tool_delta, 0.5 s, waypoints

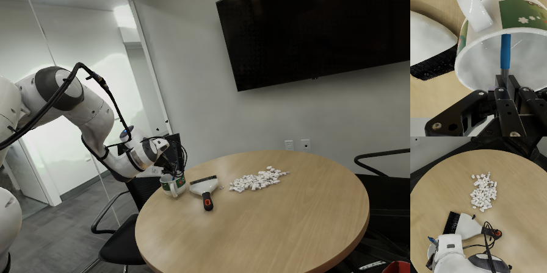R -262 417 1032, 24 83 51, -91 1 42, 10. Camera 514, -6 26 96, 97 24 0

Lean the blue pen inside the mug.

R505502518499497500490
